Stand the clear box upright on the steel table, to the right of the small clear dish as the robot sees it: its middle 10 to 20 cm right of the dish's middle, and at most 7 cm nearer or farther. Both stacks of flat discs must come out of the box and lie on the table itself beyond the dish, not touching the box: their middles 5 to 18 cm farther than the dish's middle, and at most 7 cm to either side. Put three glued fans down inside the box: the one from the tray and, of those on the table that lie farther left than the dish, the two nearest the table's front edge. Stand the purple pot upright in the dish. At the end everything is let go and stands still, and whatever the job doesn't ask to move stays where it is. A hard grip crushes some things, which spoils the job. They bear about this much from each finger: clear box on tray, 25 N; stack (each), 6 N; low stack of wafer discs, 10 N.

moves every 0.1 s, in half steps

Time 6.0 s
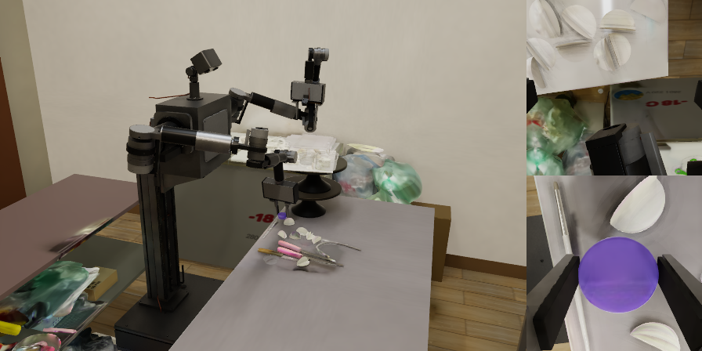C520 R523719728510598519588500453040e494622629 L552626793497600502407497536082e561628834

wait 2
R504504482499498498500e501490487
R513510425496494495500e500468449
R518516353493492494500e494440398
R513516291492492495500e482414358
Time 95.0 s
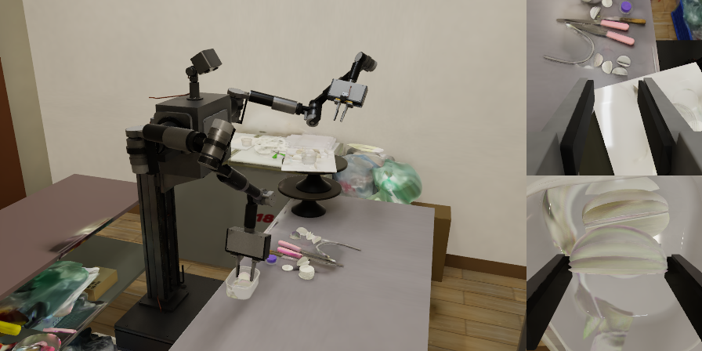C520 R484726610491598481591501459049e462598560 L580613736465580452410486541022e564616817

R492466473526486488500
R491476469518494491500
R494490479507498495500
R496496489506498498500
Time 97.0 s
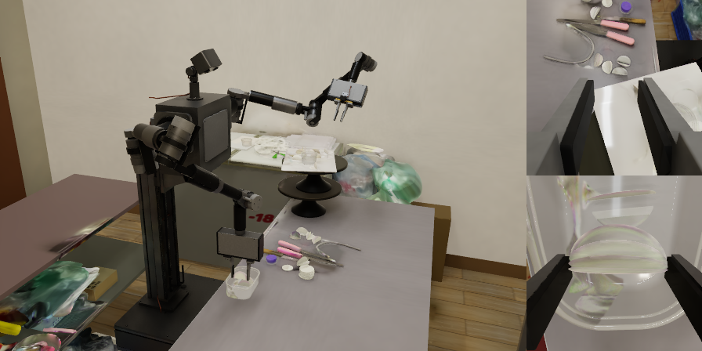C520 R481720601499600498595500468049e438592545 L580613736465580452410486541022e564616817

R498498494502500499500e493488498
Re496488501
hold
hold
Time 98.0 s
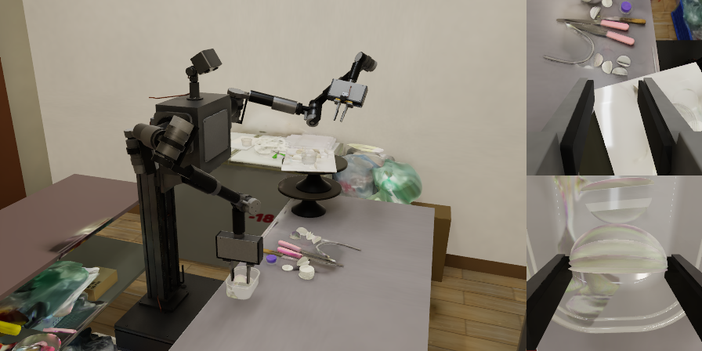C520 R482723599501600500595499469049e437592544 L580613736465580452410486541022e564616817

R498524494
R498524494
R499522496
R499522498
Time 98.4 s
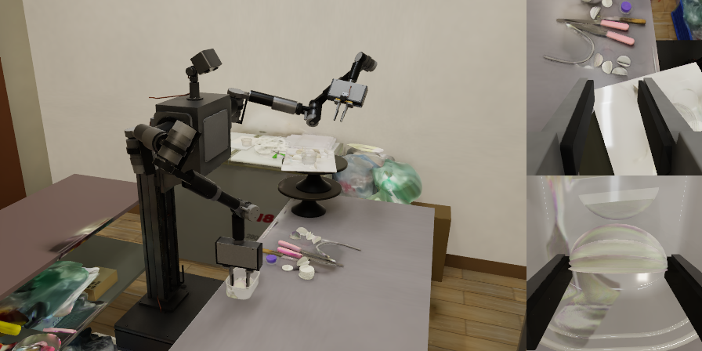C520 R481728597501600500595499468049e438595544 L580613736465580452410486541022e564616817

R500522500
R498522501
R498518501
R498514501
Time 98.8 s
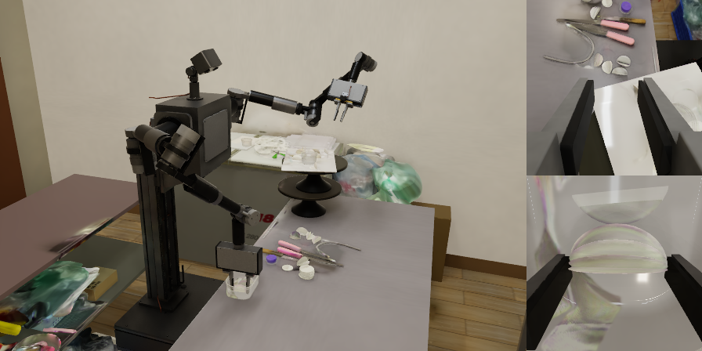C520 R481732598501600500595499469049e439597545 L580613736465580452410486541022e564616817

R500508500500498500505
R500502500500498500505
hold
hold
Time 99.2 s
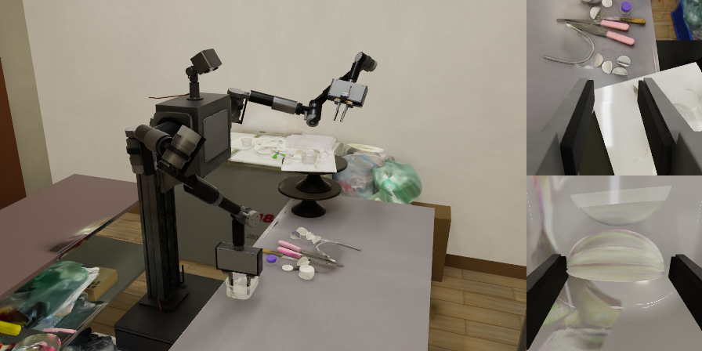C520 R481732598501600500595499469054e439598545 L580613736465580452410486541022e564616817

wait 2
R500492500
R500484500
R501464504
R503446508
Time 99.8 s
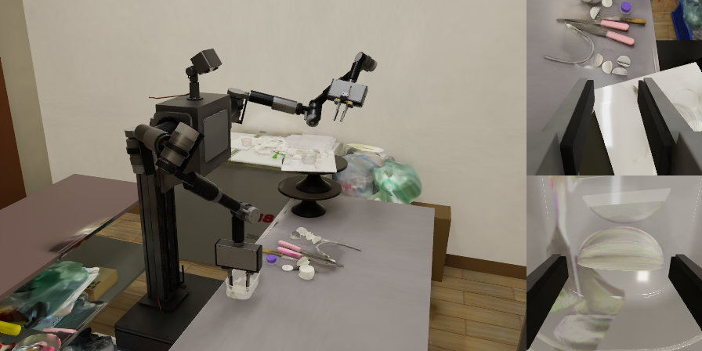C520 R481728598500600500595500470054e439595545 L580613736465580452410486541022e564616817

R508462510500500500506e498468505
R508484510500500500506e510480509
R504492511
R504492511499498498500
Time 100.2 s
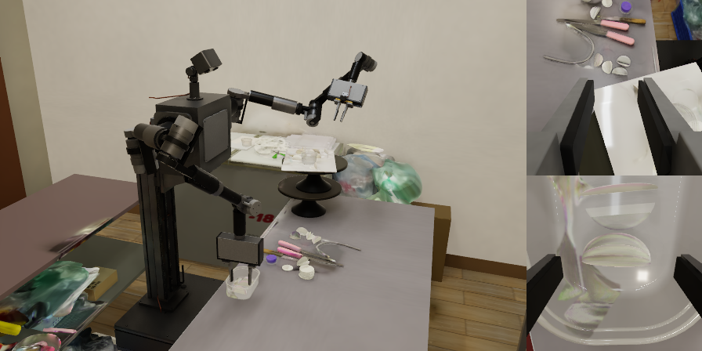C520 R482724600500600500595500470059e439592546 L580613736465580452410486541022e564616817

R503494509
R503496508
R503496508
R503494508
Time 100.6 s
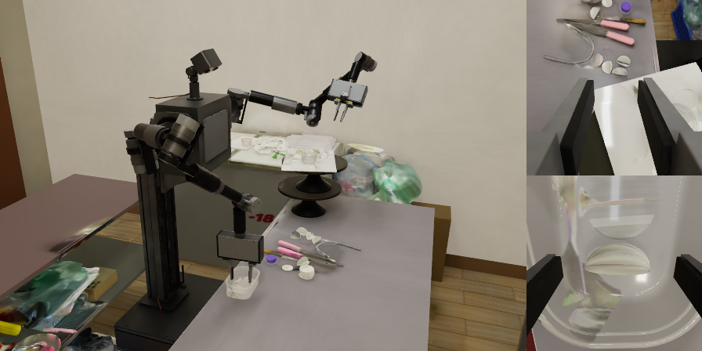C520 R482723602501600500595499470059e440591546 L580613736465580452410486541022e564616817

R503496508500498500500
R502496506
R502496506
R502498506
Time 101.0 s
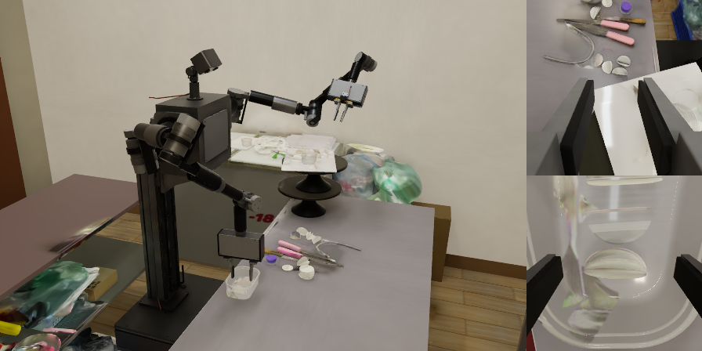C520 R483722603501600500596499471059e441591547 L580613736465580452410486541022e564616817

R501498504
R501496504
R501498504e507488508
R501498504e509488507
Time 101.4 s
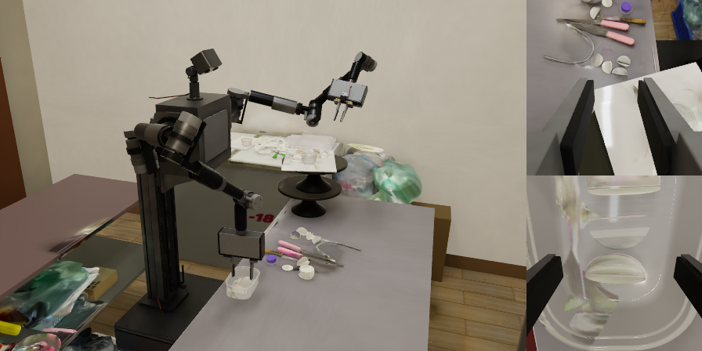C520 R483722604501600500596499471059e442590548 L580613736465580452410486541022e564616817

R501496504500498500500
R501498504
R501498504
R501498504
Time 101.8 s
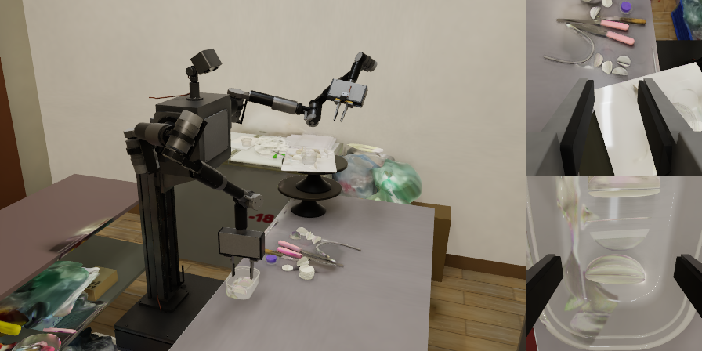C520 R483721604501600500596499472059e443589548 L580613736465580452410486541022e564616817

R501496504
R501498504
hold
hold
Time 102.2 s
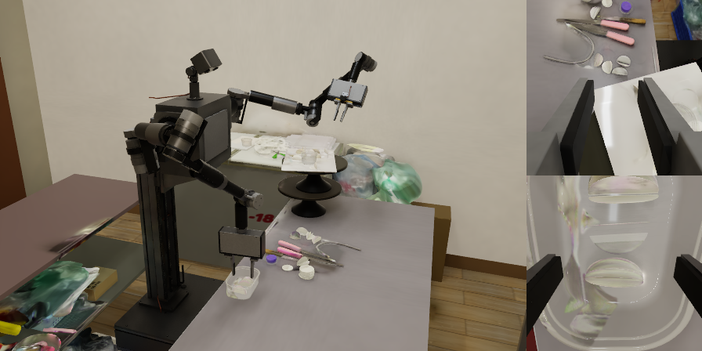C520 R483721605501600500596499472059e444589549 L580613736465580452410486541022e564616817

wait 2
R502508506501496502500
R503516509501494502500
R505512507
R500512506498496501500
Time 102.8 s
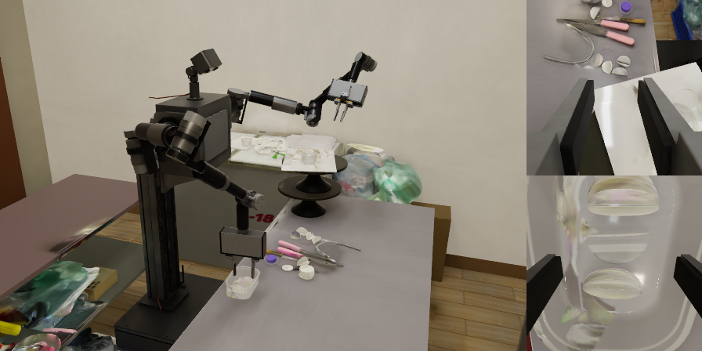C520 R484722607500600500597500475059e446590550 L580613736465580452410486541022e564616817

R503516508498494501500
R503514508
R501514504
R501514504500498500500
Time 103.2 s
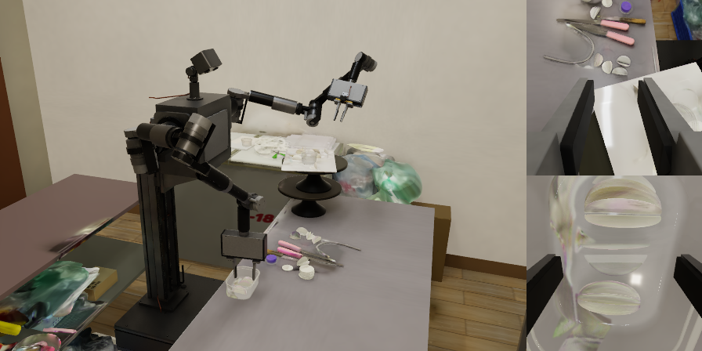C520 R485725608500600499597500477059e449592551 L580613736465580452410486541022e564616817

R500514504
R501510502
R500508500
R501508502
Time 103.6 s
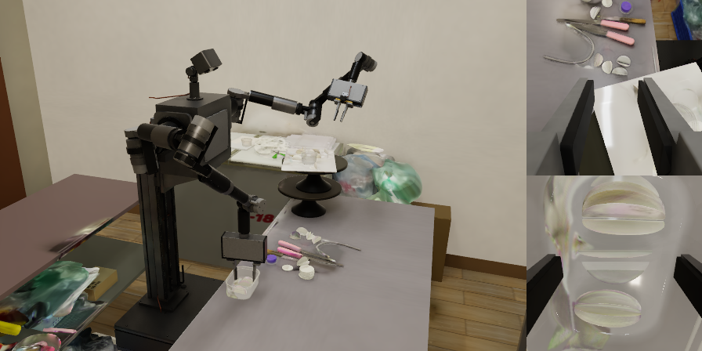C520 R485727608500600499597500478059e450593551 L580613736465580452410486541022e564616817

R499510503
R500510500
R500508500
R500504500e508496505
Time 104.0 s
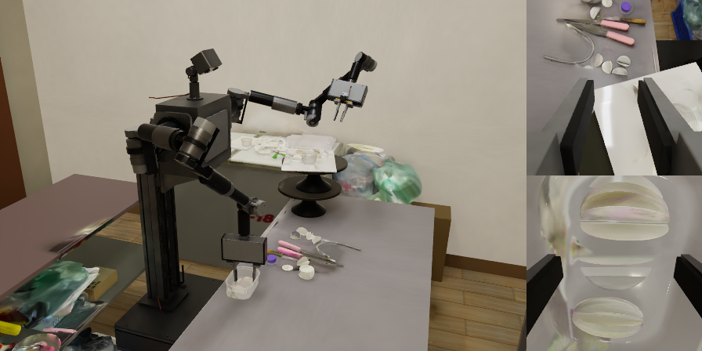C520 R485729608500600499597500478059e451594552 L580613736465580452410486541022e564616817

R500504500e508494505
R500506500
R500506500
R500506500
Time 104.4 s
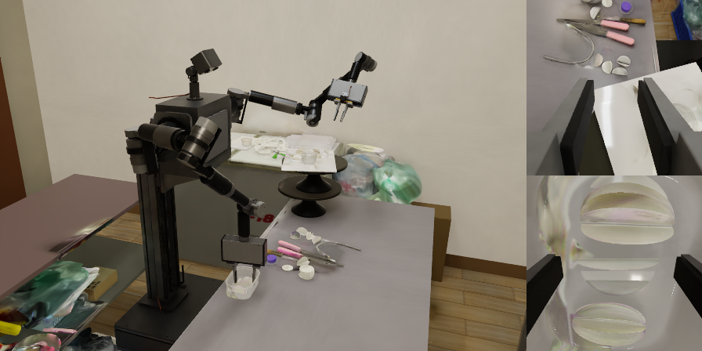C520 R485730609500600499597500478059e452594552 L580613736465580452410486541022e564616817

R500506500
R500504500
R500504500
R500504500
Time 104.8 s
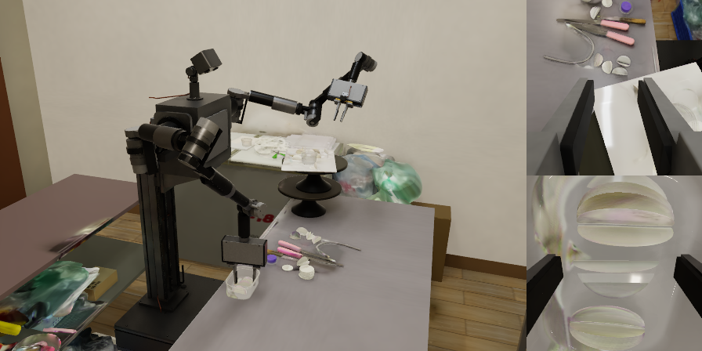C520 R485731609500600499597500478059e452595553 L580613736465580452410486541022e564616817

R500506500
R500506500
R500506500
R500504500
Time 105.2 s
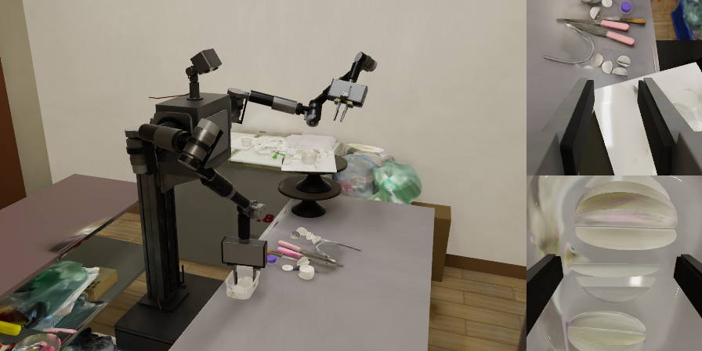C520 R485732608500600499597500478059e453595553 L580613736465580452410486541022e564616817

R500504500
R500504500500500500486
R500502500500500500486
R500500500501500502494
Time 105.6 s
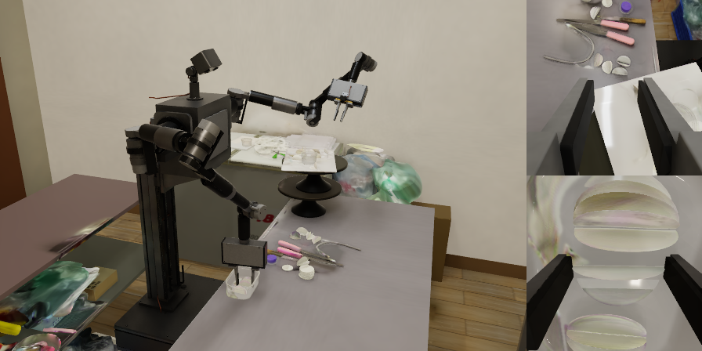C520 R485733608500600499597500478048e453596553 L580613736465580452410486541022e564616817

hold
hold
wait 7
R500496500499500498500
R500494500
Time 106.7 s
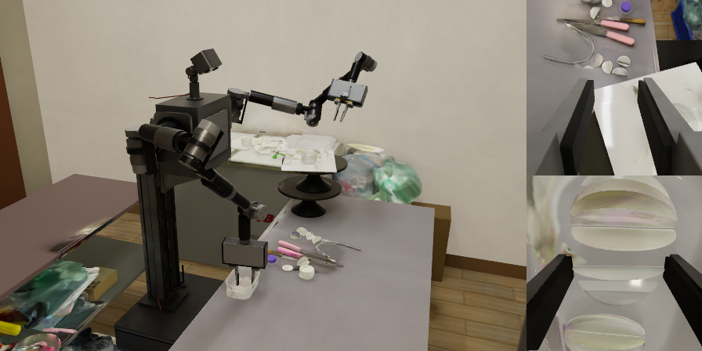C520 R485733608500600500597500478048e453596553 L580613736465580452410486541022e564616817

R500492500
R500490500
R500488500
R501486502
